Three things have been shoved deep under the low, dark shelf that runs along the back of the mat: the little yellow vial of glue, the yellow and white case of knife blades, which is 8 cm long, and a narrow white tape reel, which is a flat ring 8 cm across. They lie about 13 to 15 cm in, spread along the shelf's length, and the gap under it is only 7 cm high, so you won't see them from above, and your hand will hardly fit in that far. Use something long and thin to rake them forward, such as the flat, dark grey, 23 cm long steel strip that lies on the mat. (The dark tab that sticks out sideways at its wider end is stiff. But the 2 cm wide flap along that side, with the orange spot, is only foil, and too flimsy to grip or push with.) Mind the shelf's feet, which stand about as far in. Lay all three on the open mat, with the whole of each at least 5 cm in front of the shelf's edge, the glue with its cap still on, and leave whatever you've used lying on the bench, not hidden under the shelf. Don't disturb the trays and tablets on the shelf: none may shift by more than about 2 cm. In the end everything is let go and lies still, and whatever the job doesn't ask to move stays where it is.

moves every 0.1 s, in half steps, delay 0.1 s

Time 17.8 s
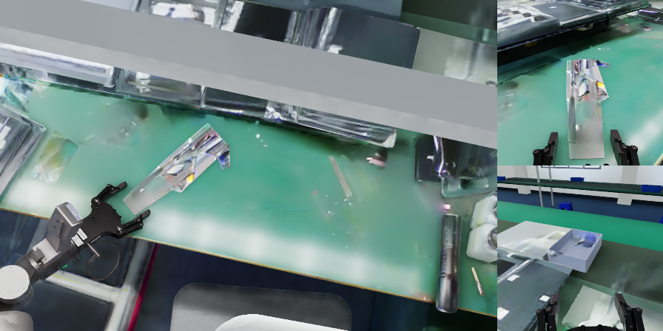C574 R600700337483522596598500518070e597722203 L447769313573530562565501424065e416718198

hold
L500502500500500500460
L500502500500500500460
L500502500500500500460
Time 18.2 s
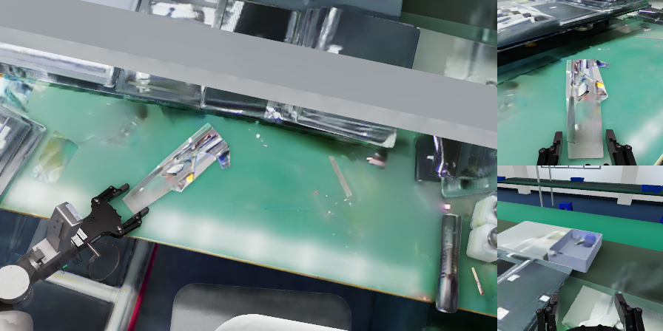C574 R600700337483522596598500518070e597722203 L447769313573530562565501424054e416718198

L500502500500500500460
L500502500500500500460
L500502498500500500460
L496500476
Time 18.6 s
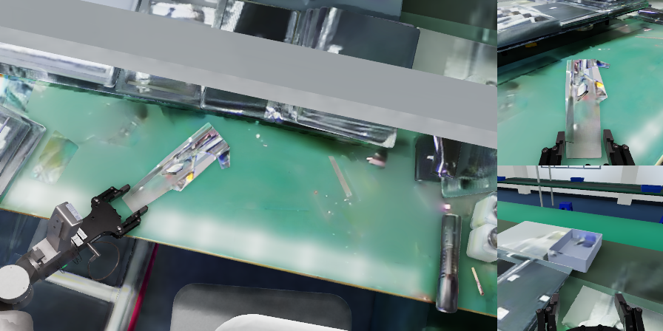C574 R600700337483522596598500518070e597722203 L447769314573529562565501424048e417718198

L492498457
L488500445
L486500445
L486500445
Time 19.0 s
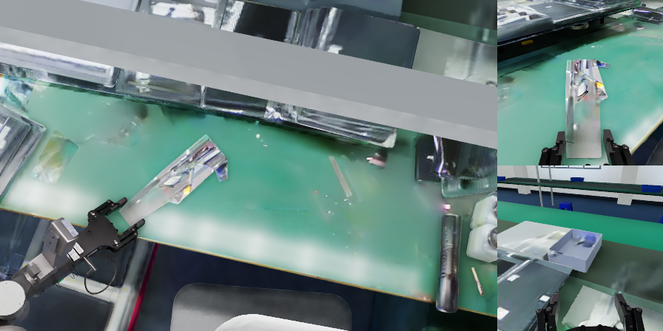C574 R600700337483522596598500518070e597722203 L445769306573529562565501424048e417715193

L488500445
L488500445
L488500445
L488500445e493466469
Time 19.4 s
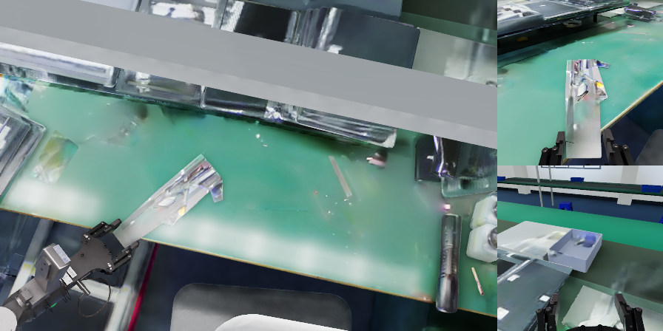C574 R600700337483522596598500518070e597722203 L443769297573529562565501424048e418711187

L489498449e489464471
L492500465
L496500484498500500514
L500498496500500500509
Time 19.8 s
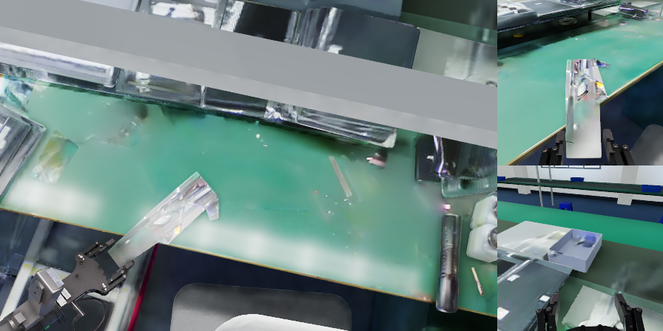C574 R600700337483522596598500518070e597722203 L441770287573529562565501424048e417705182

L500498498500500500508
L500496502
L500496502
L500496502
L498504500
L498512500
